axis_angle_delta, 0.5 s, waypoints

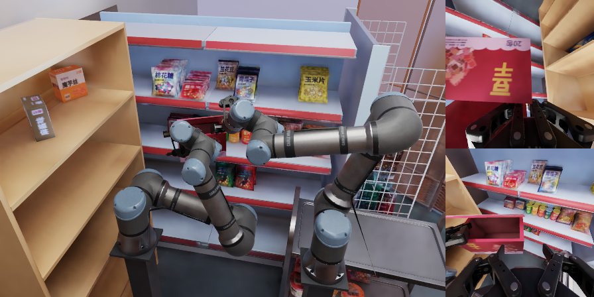R 346 57 583, 68 28 -68, 37 -93 0, 87. L 350 268 556, 81 30 -50, -37 93 -5, 13. Camera -843 -132 1272, 83 14 -54, 17 -99 0

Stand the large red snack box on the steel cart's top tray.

right position: 4.8 2.3 -1.1; rotation: -0.27 0.69 -0.67 0.7; gripper: 4.6
left position: 0.0 0.0 0.0; gripper: 0.0
